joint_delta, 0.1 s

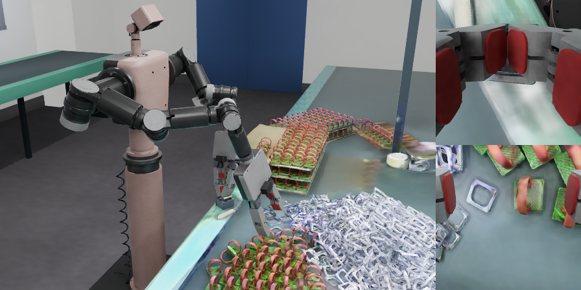R joints -25 95 -131 35 43 -72 -142, 624 -235 84, 26 29 -92, -19 -92 -34, 106. L joints -129 -114 152 -73 -31 87 49, 378 -38 42, 3 -39 -92, -83 50 -24, 12. Camera 949 -1678 898, -32 88 -34, 94 34 0

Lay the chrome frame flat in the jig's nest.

L508506506480504510491499
